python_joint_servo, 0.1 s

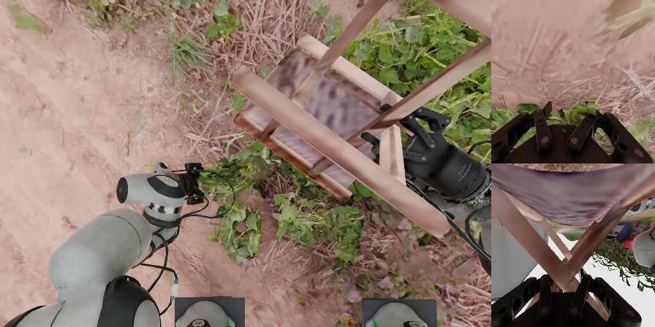R joints -1 -14 8 -142 121 120 43, 567 -66 578, 58 82 0, -82 58 -1, 53. L joints 20 41 -9 -130 -58 151 -25, 446 311 29, 2 -50 -87, 100 6 -1, 76. Camera 487 145 1055, 3 3 -100, -1 -100 -3
right.servo_j([-0.024, -0.240, 0.140, -2.472, 2.107, 2.095, 0.752])
right.gripper.move(0.053)
left.servo_j([0.356, 0.714, -0.159, -2.263, -1.010, 2.643, -0.428])
left.gripper.move(0.076)

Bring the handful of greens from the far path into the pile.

right.gripper.move(0.013)
left.servo_j([0.306, 0.700, -0.216, -2.297, -1.043, 2.679, -0.428])
